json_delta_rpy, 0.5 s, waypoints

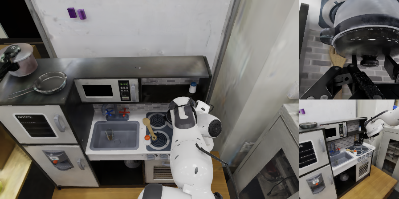R 828 -246 92, 76 20 -62, -26 97 0, 49. Camera 148 -32 940, 68 -6 -73, -10 -100 -1

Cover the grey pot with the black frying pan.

{"arm": {"position": {"x": -56.2, "y": -15.5, "z": 49.8}, "rotation": {"roll": -0.1, "pitch": -0.2, "yaw": 0.0}}}
